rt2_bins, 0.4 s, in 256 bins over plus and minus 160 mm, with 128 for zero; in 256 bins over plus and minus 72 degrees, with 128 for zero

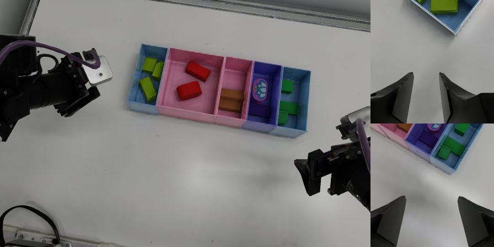R 308 -225 191, 65 39 -65, 52 -86 -1, 79. L 378 273 157, 52 -39 -76, -78 -58 -23, 41. Camera 187 21 746, 25 4 -97, 17 -99 0

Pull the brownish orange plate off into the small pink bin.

1 128 128 128 128 128 128 26 128 128 128 128 128 128 140
